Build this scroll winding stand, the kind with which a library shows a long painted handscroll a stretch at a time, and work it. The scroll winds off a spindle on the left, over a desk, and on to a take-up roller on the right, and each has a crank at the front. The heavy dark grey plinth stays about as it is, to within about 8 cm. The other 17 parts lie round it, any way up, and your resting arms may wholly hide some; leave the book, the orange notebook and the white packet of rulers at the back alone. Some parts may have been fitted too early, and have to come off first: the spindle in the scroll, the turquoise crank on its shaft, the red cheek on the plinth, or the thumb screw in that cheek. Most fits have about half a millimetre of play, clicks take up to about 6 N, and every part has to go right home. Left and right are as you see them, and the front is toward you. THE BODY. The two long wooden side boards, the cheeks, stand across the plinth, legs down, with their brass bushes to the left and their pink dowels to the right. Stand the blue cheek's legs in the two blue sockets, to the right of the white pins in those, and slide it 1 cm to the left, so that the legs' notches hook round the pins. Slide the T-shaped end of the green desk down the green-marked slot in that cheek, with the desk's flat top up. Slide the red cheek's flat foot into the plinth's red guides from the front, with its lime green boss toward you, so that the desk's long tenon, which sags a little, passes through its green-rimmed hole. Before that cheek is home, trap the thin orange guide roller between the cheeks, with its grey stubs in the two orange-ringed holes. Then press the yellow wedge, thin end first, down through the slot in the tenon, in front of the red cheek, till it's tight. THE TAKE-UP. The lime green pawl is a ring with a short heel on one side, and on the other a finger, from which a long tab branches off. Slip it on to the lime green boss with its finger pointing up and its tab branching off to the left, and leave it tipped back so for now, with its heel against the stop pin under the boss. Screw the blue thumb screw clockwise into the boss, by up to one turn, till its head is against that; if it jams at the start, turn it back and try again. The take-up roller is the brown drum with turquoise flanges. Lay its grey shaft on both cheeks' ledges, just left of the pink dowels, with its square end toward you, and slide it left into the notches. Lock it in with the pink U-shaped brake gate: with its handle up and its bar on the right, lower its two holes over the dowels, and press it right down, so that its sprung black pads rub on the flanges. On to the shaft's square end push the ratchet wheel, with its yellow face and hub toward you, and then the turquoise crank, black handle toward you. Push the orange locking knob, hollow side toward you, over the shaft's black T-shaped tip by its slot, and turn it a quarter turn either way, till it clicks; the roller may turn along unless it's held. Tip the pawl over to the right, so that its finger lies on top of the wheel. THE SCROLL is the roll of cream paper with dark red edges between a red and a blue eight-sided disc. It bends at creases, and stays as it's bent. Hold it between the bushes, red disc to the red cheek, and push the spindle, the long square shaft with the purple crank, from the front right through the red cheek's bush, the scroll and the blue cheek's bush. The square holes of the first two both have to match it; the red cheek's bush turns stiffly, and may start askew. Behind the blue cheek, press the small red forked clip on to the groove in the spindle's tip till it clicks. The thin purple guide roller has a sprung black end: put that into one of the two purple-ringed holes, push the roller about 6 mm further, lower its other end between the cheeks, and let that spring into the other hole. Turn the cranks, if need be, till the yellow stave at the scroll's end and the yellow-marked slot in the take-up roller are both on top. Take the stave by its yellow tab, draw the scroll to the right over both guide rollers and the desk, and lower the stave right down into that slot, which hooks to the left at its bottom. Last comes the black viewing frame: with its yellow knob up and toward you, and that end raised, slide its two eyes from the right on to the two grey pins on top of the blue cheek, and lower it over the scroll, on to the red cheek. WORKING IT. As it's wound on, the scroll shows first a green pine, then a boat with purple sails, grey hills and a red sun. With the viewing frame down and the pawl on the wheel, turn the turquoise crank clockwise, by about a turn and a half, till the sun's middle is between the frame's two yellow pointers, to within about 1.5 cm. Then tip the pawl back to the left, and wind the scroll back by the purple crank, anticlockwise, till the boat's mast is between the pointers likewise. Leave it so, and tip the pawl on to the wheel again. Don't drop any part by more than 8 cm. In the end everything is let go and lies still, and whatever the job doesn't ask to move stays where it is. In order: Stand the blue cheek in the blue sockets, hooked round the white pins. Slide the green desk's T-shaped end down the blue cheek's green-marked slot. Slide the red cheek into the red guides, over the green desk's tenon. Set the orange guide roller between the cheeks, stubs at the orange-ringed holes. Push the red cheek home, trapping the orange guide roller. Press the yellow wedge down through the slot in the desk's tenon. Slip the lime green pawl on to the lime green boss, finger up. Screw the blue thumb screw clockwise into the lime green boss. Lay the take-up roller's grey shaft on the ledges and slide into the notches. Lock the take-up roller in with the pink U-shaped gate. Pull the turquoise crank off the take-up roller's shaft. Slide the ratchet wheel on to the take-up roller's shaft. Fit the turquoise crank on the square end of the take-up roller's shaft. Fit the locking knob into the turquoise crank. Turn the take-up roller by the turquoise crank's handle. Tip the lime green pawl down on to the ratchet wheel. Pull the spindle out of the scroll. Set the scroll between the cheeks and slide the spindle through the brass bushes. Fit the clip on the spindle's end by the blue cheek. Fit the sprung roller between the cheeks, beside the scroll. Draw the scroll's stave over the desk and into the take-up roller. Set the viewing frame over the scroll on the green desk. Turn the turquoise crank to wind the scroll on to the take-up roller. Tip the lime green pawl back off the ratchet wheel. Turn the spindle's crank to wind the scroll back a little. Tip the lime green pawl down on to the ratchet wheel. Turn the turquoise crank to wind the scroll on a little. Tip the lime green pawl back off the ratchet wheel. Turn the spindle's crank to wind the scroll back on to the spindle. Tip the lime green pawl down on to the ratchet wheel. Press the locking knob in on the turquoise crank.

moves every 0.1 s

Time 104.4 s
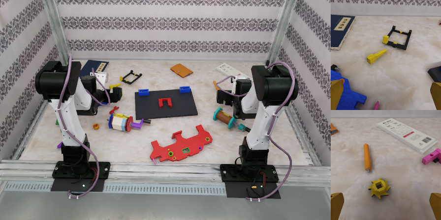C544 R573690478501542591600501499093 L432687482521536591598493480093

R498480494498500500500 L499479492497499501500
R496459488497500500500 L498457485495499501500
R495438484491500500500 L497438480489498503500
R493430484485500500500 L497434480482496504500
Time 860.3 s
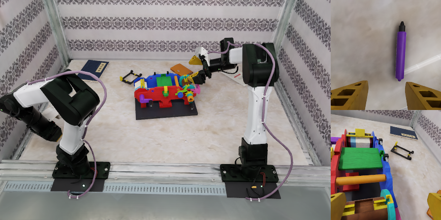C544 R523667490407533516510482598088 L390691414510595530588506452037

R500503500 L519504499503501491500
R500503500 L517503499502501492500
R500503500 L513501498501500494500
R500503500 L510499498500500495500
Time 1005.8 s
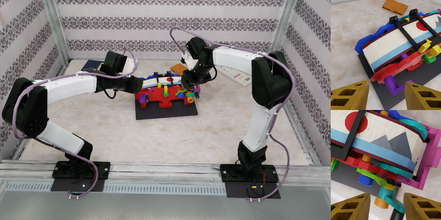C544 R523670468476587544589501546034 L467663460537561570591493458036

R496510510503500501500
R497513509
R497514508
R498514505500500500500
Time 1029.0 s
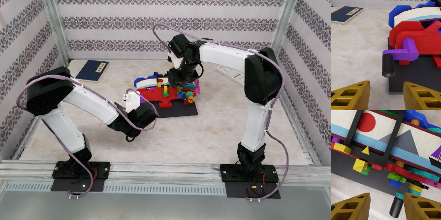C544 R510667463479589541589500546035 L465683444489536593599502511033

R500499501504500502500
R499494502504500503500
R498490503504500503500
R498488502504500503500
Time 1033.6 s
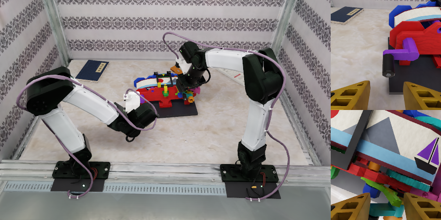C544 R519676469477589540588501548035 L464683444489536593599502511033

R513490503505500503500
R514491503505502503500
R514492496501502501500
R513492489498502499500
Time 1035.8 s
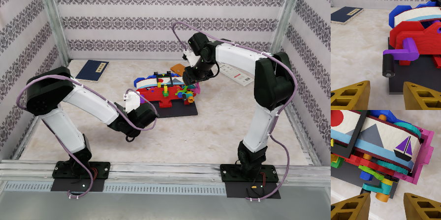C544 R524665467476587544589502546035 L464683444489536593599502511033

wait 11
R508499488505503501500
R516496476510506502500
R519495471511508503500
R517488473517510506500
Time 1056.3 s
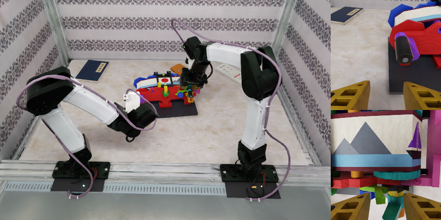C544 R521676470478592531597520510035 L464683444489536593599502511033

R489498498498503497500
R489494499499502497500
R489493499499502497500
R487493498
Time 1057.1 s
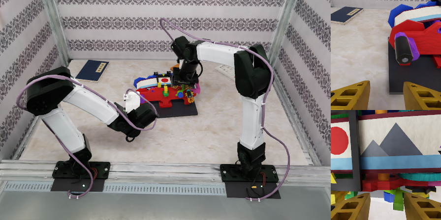C544 R513675470481593533598517508035 L464683444489536593599502511033

R474497496500497500500
R483498489496496499500
R492500482492496498500
R500490481493497499500
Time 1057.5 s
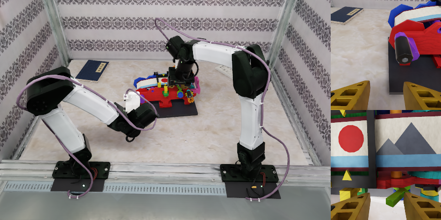C544 R509674468482593533598516510035 L464683444489536593599502511033

R506478481494497499500
R501471489498497502500
R495465498503497505500
R495470500504498505500
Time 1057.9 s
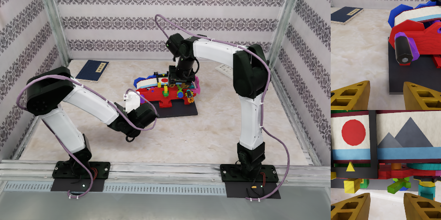C544 R509671467482594530598516510035 L464683444489536593599502511033

R497475498503498503500
R499478496502498503500
R499479496502498503500
R499480495502498502500
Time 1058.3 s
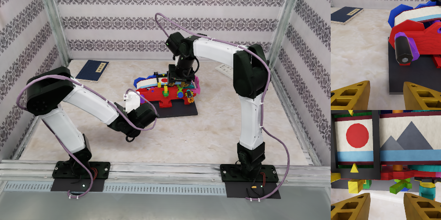C544 R509670467481593531598517510035 L464683444489536593599502511033

R499480495502498502500
R499482496502498502500
R499487496
R499496497
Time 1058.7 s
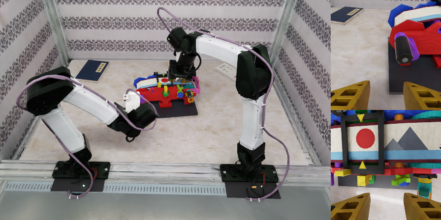C544 R509664467479592533598519511035 L464683444489536593599502511033

R499502498
R499504499
R499503500
R500503501
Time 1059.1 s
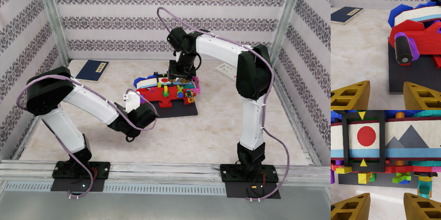C544 R509664466478592532598519512035 L464683444489536593599502511033

R500503501
R500503501
R500503501
R500503501
R500503501
R500503501
R500503501
R500503501
R500503501
R500503501
R500503501
R500502501
R503502501503495498500 L492488496
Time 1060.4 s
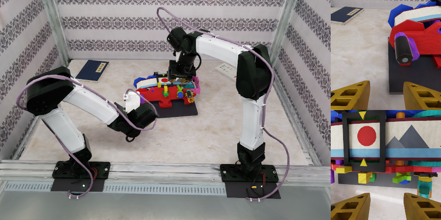C544 R509664466478592532597518513035 L464683444489536593599502511033

R506502501507490496500 L483476492
R507501500508489496500 L480473490
R509495500511486496500 L478469489500499501500
R509484503515485496500 L476470488500499504500
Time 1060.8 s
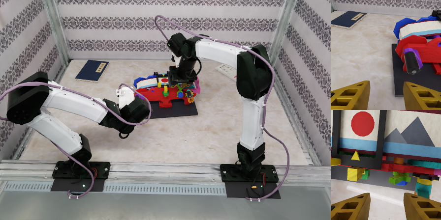C544 R510669464480593531596513525035 L460675441490535593599499511033

R509480505515487498500 L480473490500499504500
R510481506517485496500 L498479498
R512485506517485495500 L514489505501498502500
R511487505515487495500 L518495507
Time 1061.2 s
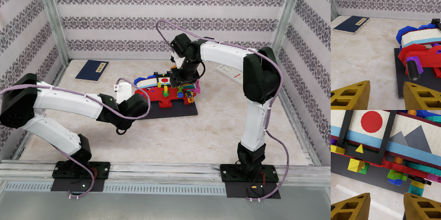C544 R512668463477590536591507541035 L459670441488535593599503511033

R508485507512492497500 L518500507
R505484509510497499500 L516500507502499496500
R506486508508500500500 L518500508503499495500
R506487506507501501500 L518499508503499494500
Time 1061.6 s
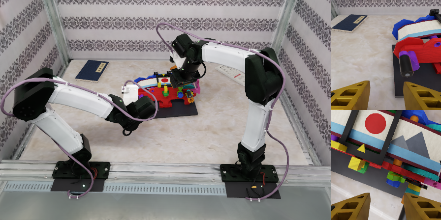C544 R512667464476589539588503547035 L463674442487536592599507511033

R506487505506502501500 L516497507503499494500
R506488504505502501500 L515496506503499494500
R504492504504502500500 L514496506503499494500
R502497502 L513496506503499495500
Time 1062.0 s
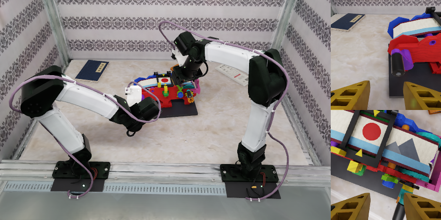C544 R513663465476587544589501546035 L466675444487536592599506511033

L513496506503499495500
R500502499 L512495506503499495500
R499502499 L509493505503499495500
R499502499 L507492504503499496500
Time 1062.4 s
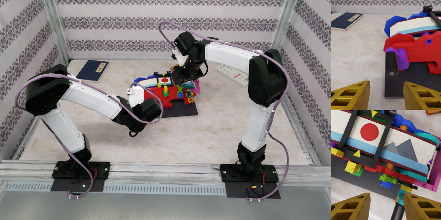C544 R514664466477586545589501545035 L468676444488536593599505511033

L506492503503499496500
L505492503502499497500
L505492503502499497500
L504493502502499497500
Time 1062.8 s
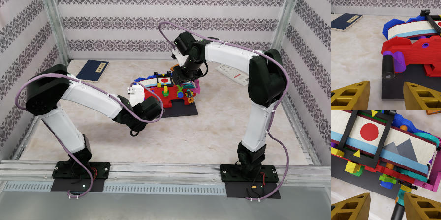C544 R514664466477586545589501545035 L469675445488535593599503512033

L502497501
hold
hold
hold
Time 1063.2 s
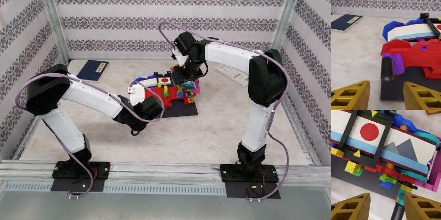C544 R514664466477586545589501545035 L469675445488534593599502512033

hold
L506503507500503499500
L510505513499505499500
L510507514499506500500
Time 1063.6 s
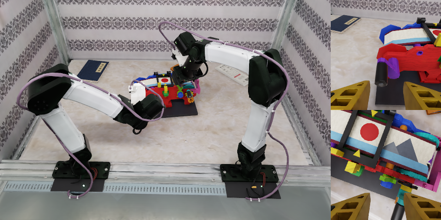C544 R514664466477586545589501545035 L471673447489532594599498512033

L505511514498506502500
L502514511497506503500
L500514509497505503500
L498514509496503501500
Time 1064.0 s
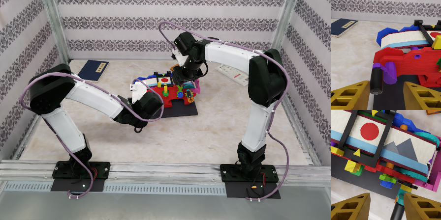C544 R514664466477586545589501545035 L471673450491530595600500510033

L495514510496501500500
L493514510495500500500
L491515509495499500500
L490516509495499501500
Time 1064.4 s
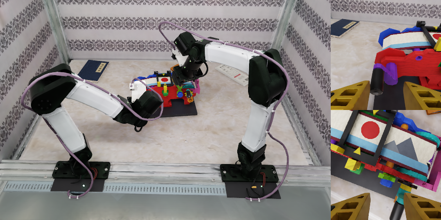C544 R514664466477586545589501545035 L470673451489530595599499512033

L491516508495499501500
L492515507495500501500
L494515505495501501500
L499512500496503501500
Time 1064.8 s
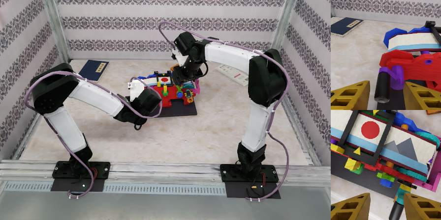C544 R514664466477586545589501545035 L468675453486531594599499515033

L500511498496504501500
L499511498496503502500
L498510498497503502500
L498506499498502502500
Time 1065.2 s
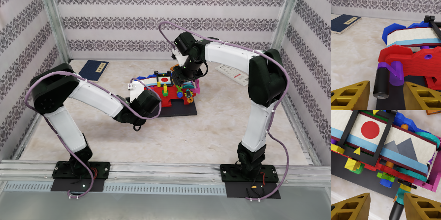C544 R514664466477586545589501545035 L468677453488533594599499513033

L499504500
hold
hold
hold
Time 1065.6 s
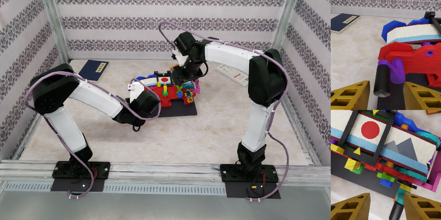C544 R514664466477586545589501545035 L468678453489534593599500512033

hold
hold
L499499500500499500495
L499499500500499500495
L499500500500500500490
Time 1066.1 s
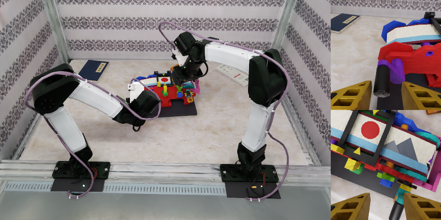C544 R514664466477586545589501545035 L468677453489534593599500512028

L499499500500500500490
L499499500500500500490
L500499499500500500490
L501500499500500500491
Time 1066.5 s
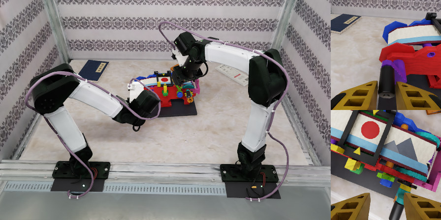C544 R514664466477586545589501545035 L468677453488534593599501512016

L501500499500500500492
L501500499500500500495
L501500499500500500495
L501500499500500500505
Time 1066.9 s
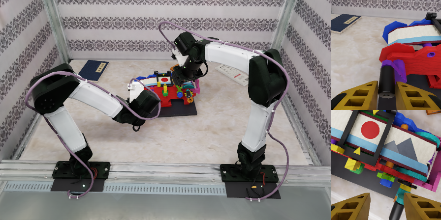C544 R514664466477586545589501545035 L468677453488534593599501512015

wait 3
L488510498497500505500
L477519495495501510500
L473524494494501513500
L477525493493503511500
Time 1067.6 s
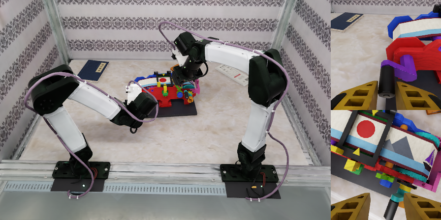C544 R514664466477586545589501545035 L464680452487535593599504512015

L482523494494503508500
L486522494494504506500
L487522494495504506500
L489523494495504506500
